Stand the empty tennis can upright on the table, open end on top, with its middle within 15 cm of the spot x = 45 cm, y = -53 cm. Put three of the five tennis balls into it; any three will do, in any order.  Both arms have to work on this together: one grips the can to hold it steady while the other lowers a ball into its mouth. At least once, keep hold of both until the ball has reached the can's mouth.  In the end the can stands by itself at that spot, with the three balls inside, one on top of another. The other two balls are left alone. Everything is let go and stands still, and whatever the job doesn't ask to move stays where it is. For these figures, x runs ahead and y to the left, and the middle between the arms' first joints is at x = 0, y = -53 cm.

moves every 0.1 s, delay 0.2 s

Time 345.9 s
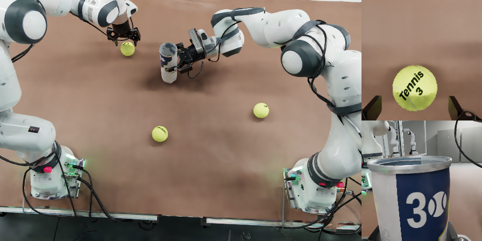C566 R482751430407517468468502595074e600660380 L435769466503600498600497499084e387635380

L498518508502501504500
L498515507502501504500
L498513506502501504500
L499511506502500504500
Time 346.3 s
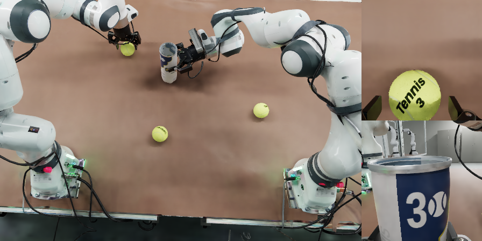C566 R482751430407517468468502595074e600660380 L435774466503600498600497498084e387638382

L499510506502500504500
L499510506502500504500
L499510506502500504500
L498510506502500504500
L500508505
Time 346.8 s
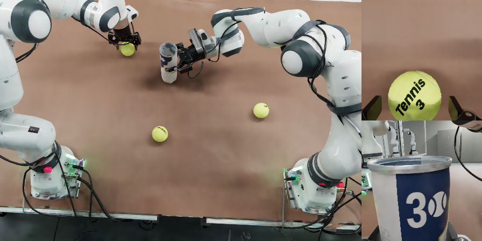C566 R482751430407517468468502595074e600660380 L435774466502600499600498498084e388638383

L501506505
L501502505
L500500505
L499499503
